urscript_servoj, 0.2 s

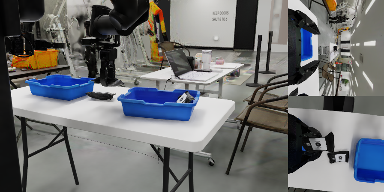R joints -39 -23 66 -98 42 56 76, 395 -55 109, 7 10 -99, 99 11 8, 49. L joints 28 7 3 -118 7 -2 -3, 416 243 265, 99 -5 -11, -5 -100 0, 103. Camera -666 -821 382, 85 46 -25, 48 -88 0
servoj([-0.6855, -0.4059, 1.1577, -1.7074, 0.7316, 0.9777, 1.3270]) # right
rq_move(134) # right
servoj([0.4974, 0.1286, 0.0474, -2.0680, 0.1192, -0.0329, -0.0557]) # left
rq_move(0) # left

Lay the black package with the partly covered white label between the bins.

servoj([-0.6857, -0.3088, 1.2006, -1.6805, 0.7810, 1.0837, 1.3304]) # right
rq_move(181) # right
